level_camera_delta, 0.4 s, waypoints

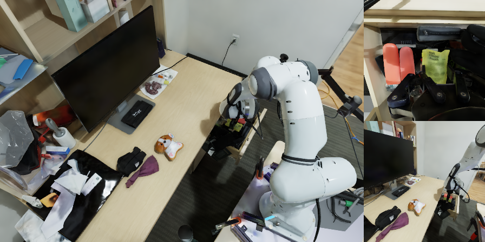R 318 1184 788, 0 100 -1, -52 -1 -85, 54. Camera 1056, 0 82 57, 100 0 0

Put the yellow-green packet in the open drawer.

R494504513502503501460
